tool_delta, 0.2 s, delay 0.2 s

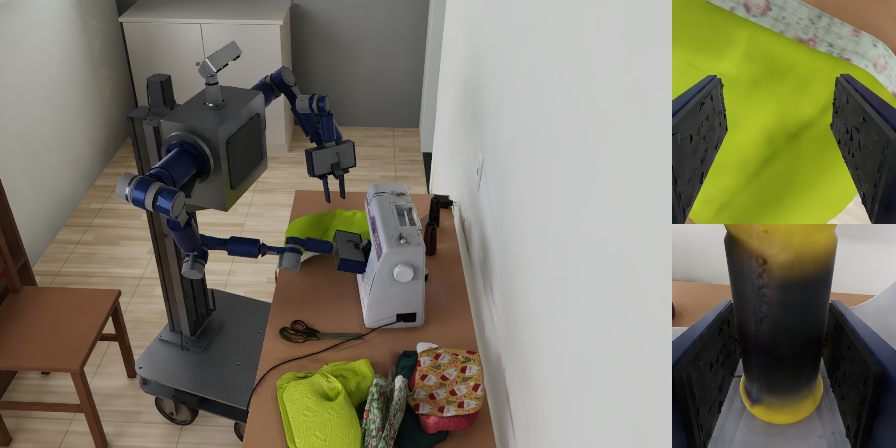R 164 1197 1558, 96 28 9, 9 0 -100, 34. L -3 1076 1730, 10 98 -19, -89 0 -46, 45. Camera 1309, 0 56 83, 100 0 0

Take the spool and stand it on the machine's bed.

R499500500500500500528 L500500500500500500501
